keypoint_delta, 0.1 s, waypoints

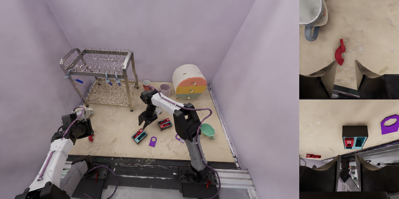R -53 715 357, -24 94 -23, 70 0 -71, 33. L -398 716 313, -13 81 58, 96 -5 28, 40. Camera 801, -1 78 63, 100 1 0

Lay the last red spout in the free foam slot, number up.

R499500501504500496497500502 L499511492488513480499510476
